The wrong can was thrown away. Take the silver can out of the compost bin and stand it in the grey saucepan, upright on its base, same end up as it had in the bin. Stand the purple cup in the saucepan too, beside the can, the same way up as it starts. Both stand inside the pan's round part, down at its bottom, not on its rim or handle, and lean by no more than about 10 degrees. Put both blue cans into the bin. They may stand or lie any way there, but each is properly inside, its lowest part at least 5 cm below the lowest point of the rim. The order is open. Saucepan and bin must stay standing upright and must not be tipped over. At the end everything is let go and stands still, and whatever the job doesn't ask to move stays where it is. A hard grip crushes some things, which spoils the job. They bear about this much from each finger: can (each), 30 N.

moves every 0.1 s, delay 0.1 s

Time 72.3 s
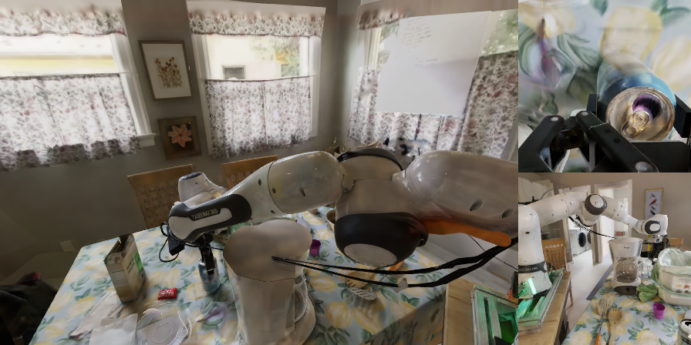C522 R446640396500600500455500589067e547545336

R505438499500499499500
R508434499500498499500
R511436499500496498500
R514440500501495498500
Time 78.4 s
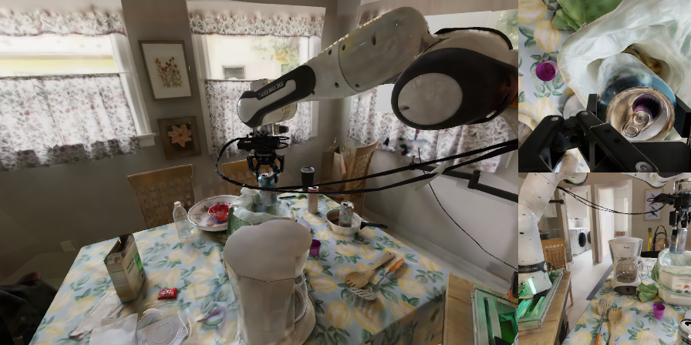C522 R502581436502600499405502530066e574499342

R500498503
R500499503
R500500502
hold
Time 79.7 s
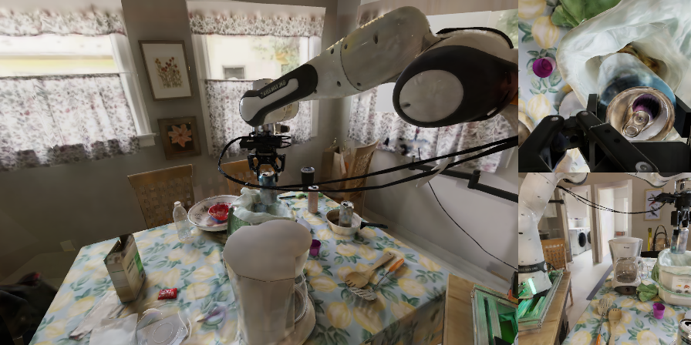C522 R504582438501600500403501526066e575500344

R508544515500495500500
R505546512500496501500
R500541508500497501500
R497536505
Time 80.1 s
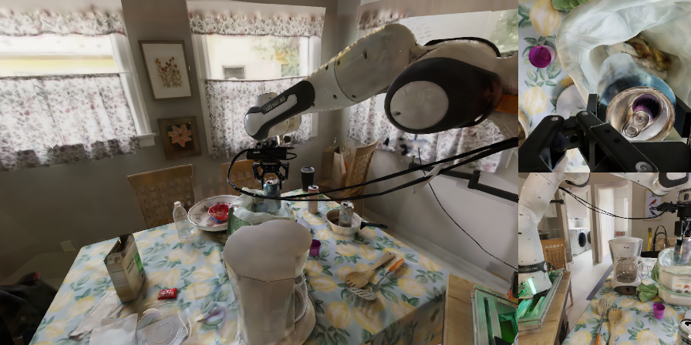C522 R507595443502600501402502521066e574502346

R495530503
R494527503499499502500
R494525503498499503500
R494525503498499503500
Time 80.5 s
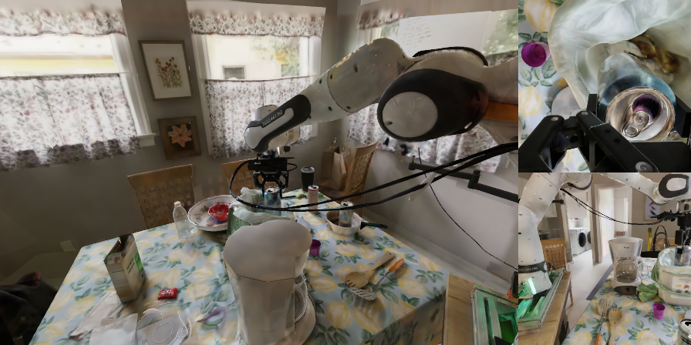C522 R506602443503600501402502519066e572505348

R495524502498500503500
R495523502
R494522501
R494521501
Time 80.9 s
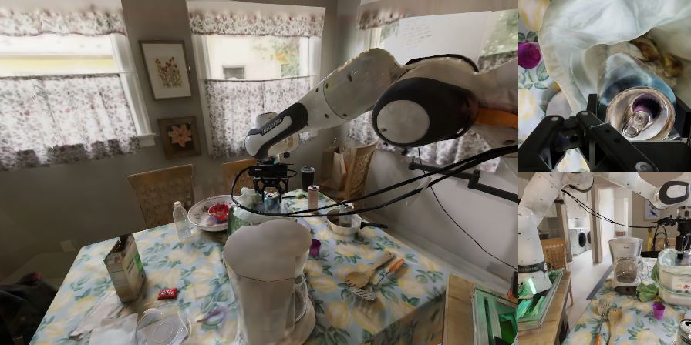C522 R506608444502600501402502518066e571508349

R494520501
R494519501
R494519501
R494519501
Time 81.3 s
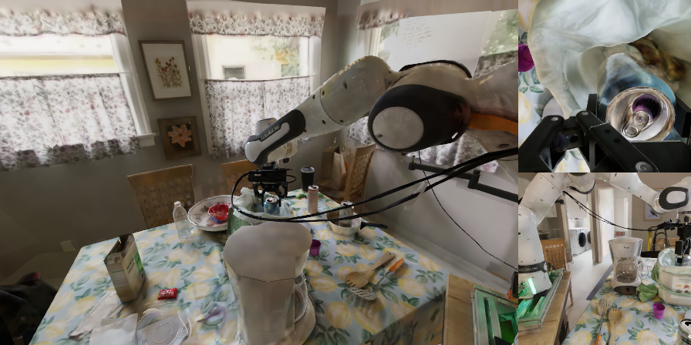C522 R505613444502600501402502518066e570510350

R494520501
R494519501
R494515502
R494514502
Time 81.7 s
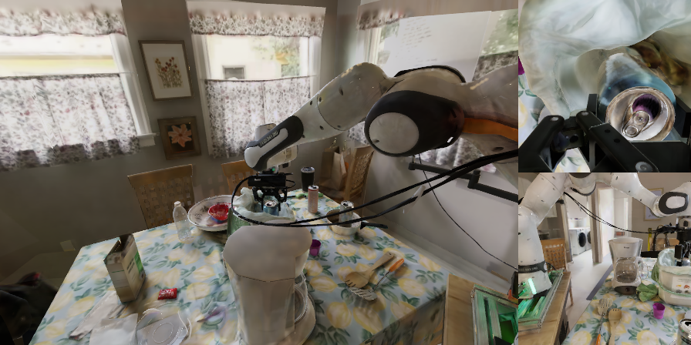C522 R505617444502600501402502518066e569511350

R494513502
R494513502
R494513502
R495514501
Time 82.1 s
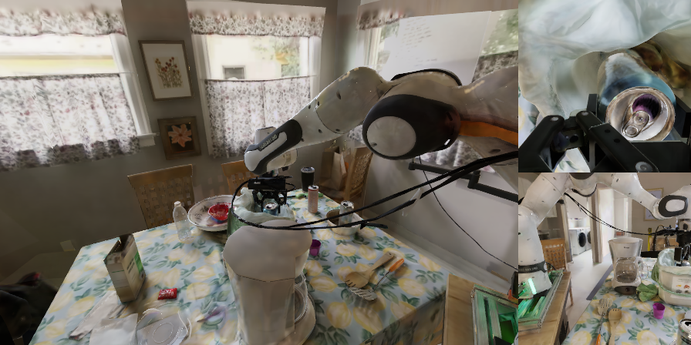C522 R504620443502600501402502518066e568513351

R495512501
R496510501
R496507501
R496505501
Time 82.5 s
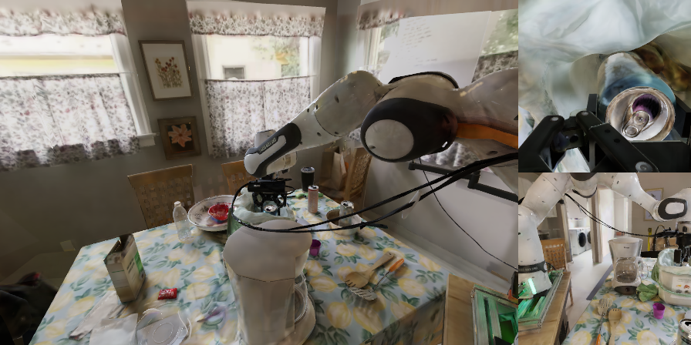C522 R504622443502600501402502518066e567513351

R496504501
R496504501
R497504502
R498503502
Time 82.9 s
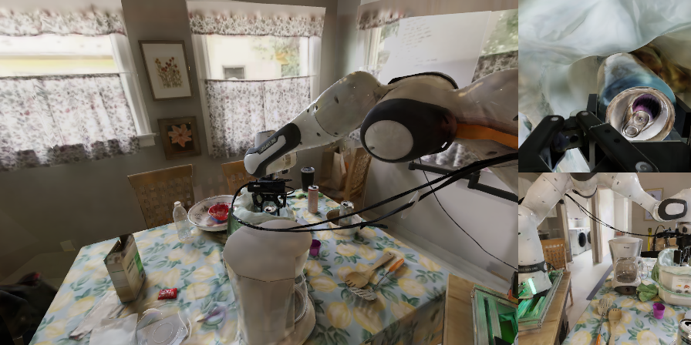C522 R503623443500600500402500519066e567514351

R499502503
R499500502
R498499502
R499499502
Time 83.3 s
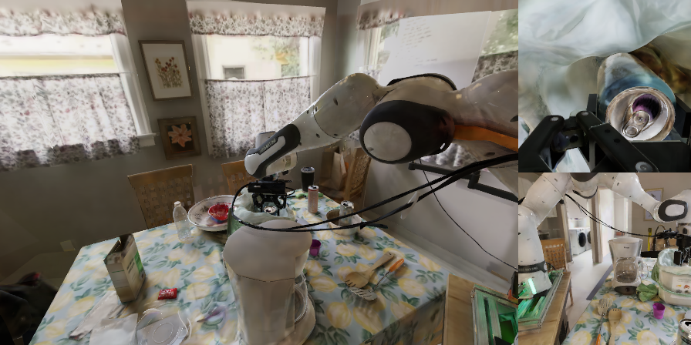C522 R503623443500600499402500519066e567514352

hold
hold
hold
hold
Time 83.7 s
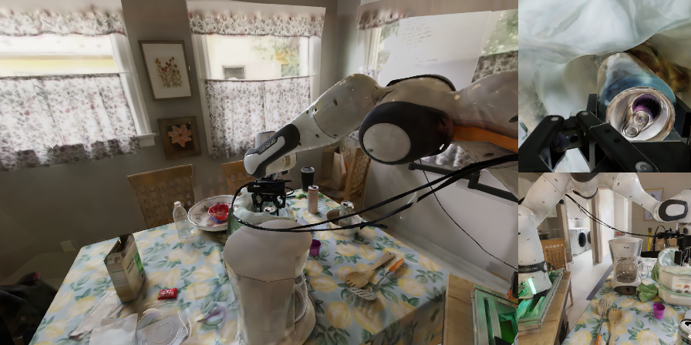C522 R503623444500600500402500519066e567515352

hold
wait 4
R500499498500499500510
R500499498500499500510
R500499498500499500508
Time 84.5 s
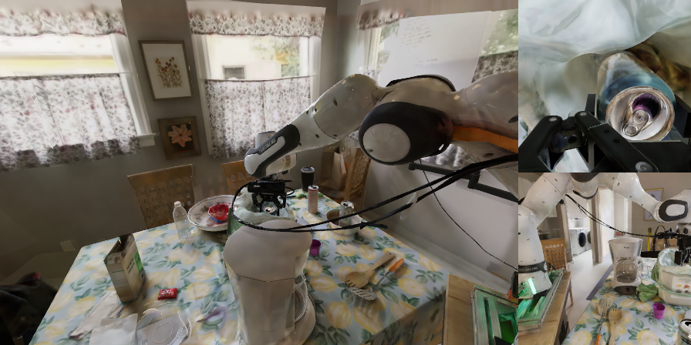C522 R503623444500600500402500519077e567515352

hold
hold
hold
hold
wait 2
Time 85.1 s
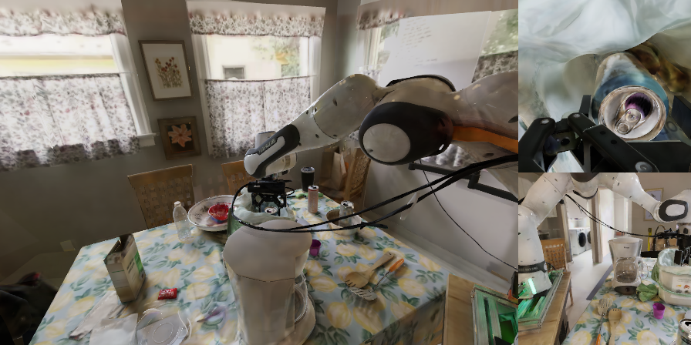C522 R503623444500600500402500518076e567515352

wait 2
R502495500
R501490499
R501486499
R501483498
R502481497
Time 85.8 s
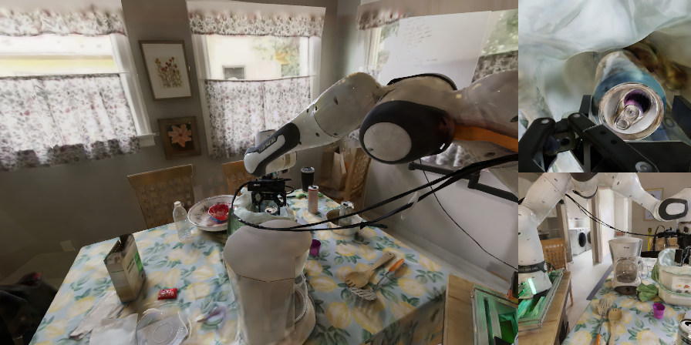C522 R503621444499600500402499518076e567514351

R502481497
R503477498
R504473498
R507466498
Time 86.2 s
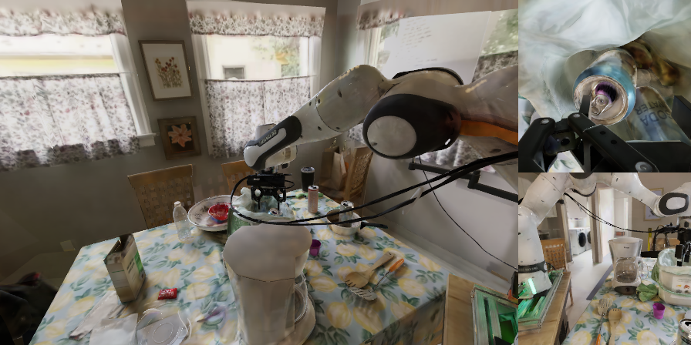C522 R502615444499600500402499518076e569511350

R509460499499500499500
R519463499498500500500
R528468500497500501500
R540477499496500501500
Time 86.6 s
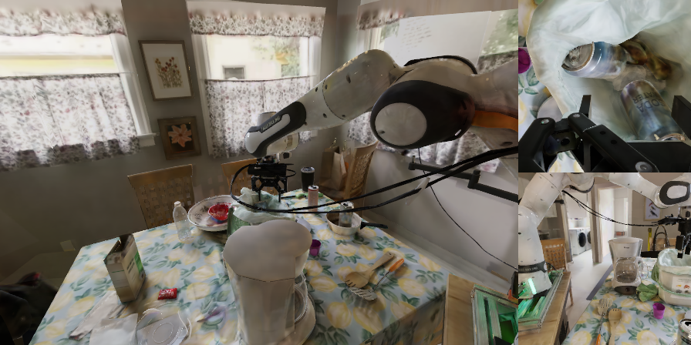C522 R504605444497600499402498519076e571507349

R549485497495500502500
R550490494494500503500
R551496491493500504500
R550501489493500506500
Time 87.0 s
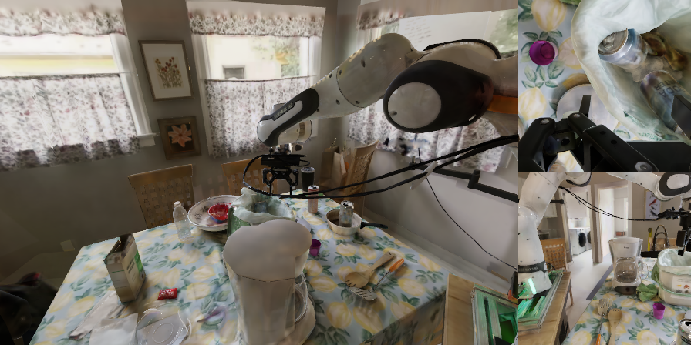C522 R517600446496600495402497519076e577501349

R550504488493501506500
R538504489495501505500
R535509489496501505500
R534513489497500505500
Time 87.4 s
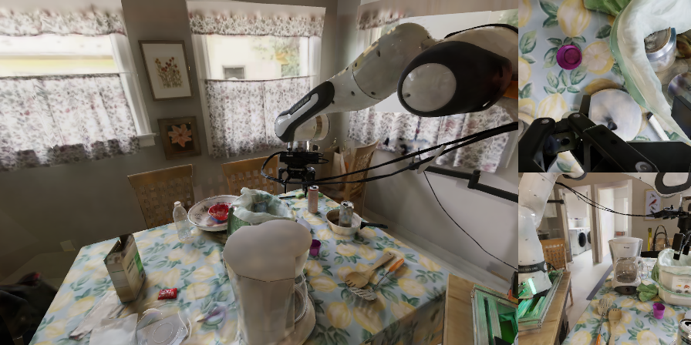C522 R532602445492599488402494520076e584496349

R534516490497500505500
R535523491499501504500
R534529492500501503500
R525525493
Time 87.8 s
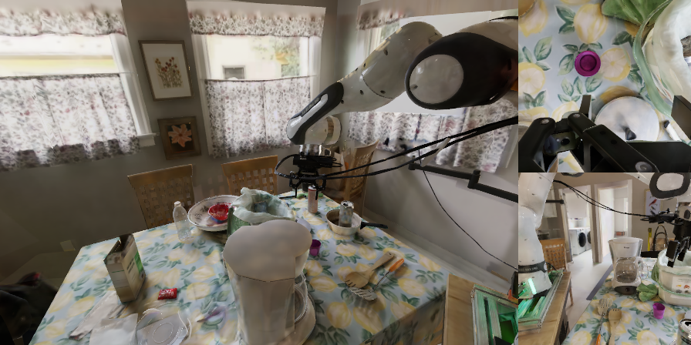C522 R542608443489598484402492520076e587495350

R519530491
R515534491
R513533493
R510540493
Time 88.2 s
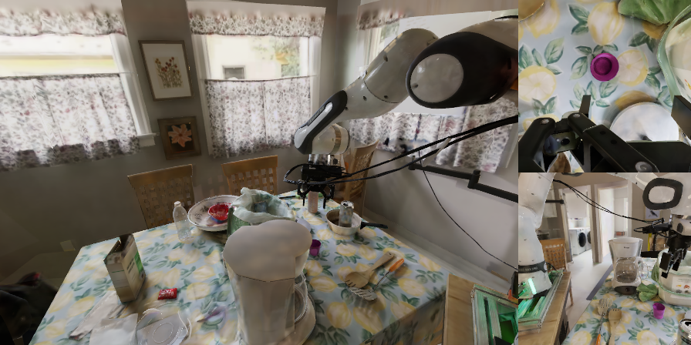C522 R548617440489598484402492520076e587495350

R507545494
R505545496501501501500
R503544497
R501538499
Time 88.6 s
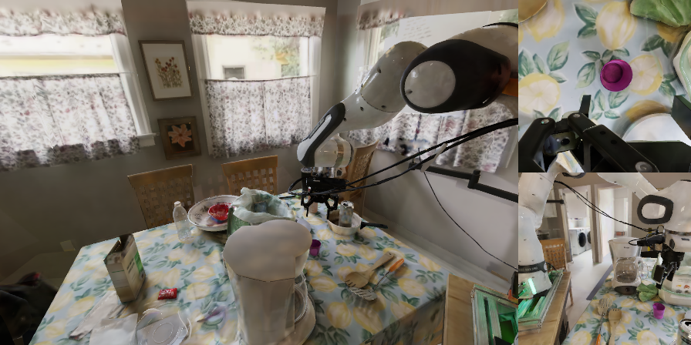C522 R551628436488598483402492520076e586497352

R499533501
R498527502
R498522502
R499519503
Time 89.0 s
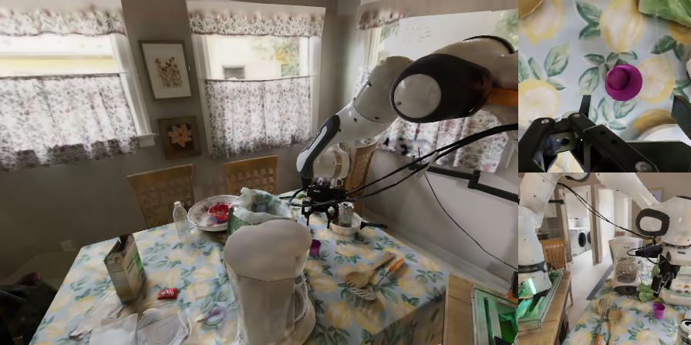C522 R551636435488598483402492520076e583501354

R499516503
R499515503
R498515503
R498515503
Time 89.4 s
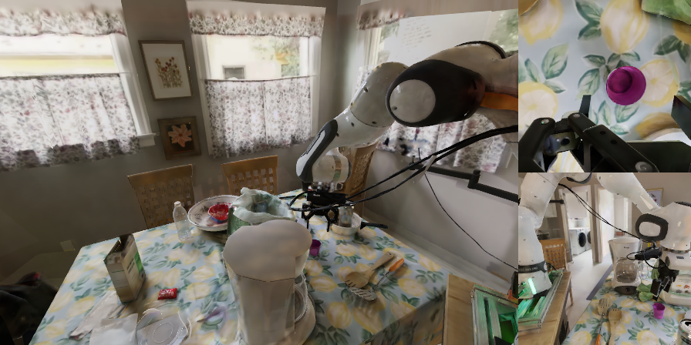C522 R550639435488598483402492520076e583502355

R498514503e504505509
R499511504e505504508
R500508504
R501506505
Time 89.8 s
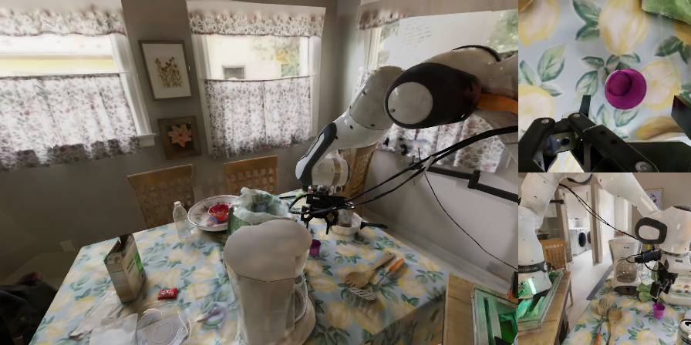C522 R550642435488598483402491520076e583503356

R501505504
R500505504
R501504503
R502503502
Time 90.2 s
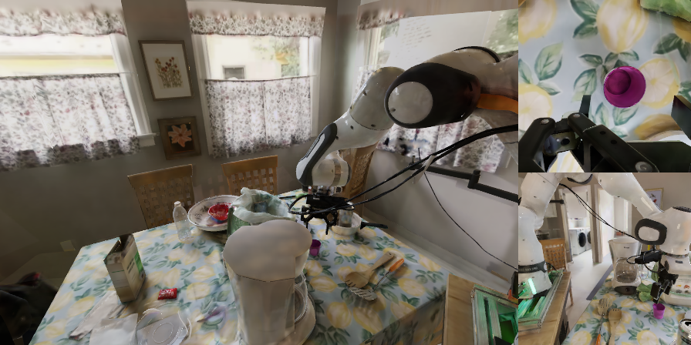C522 R549642435487598484403490521076e583503357

R502502501
hold
hold
hold
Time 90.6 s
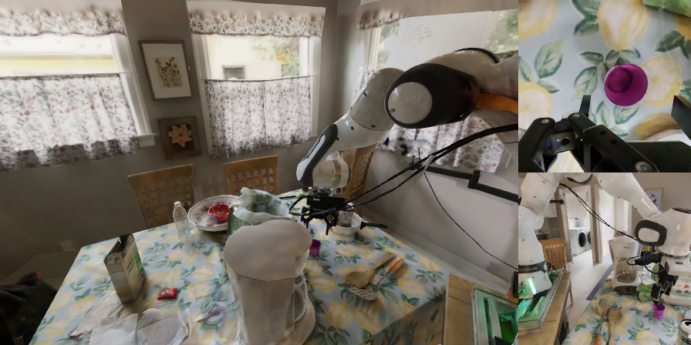C522 R550643436487598485403490520076e583504358

hold
R499502500500500500494
R498505501500500500494
R498507501500500500495
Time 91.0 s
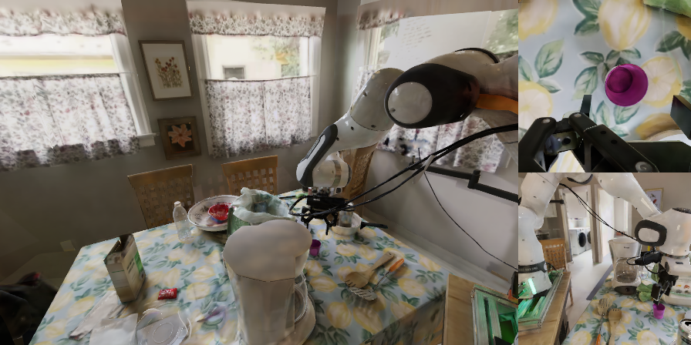C522 R550643436487598485402490520070e583504358

R497509501
R497510501
R497509501
R496509501
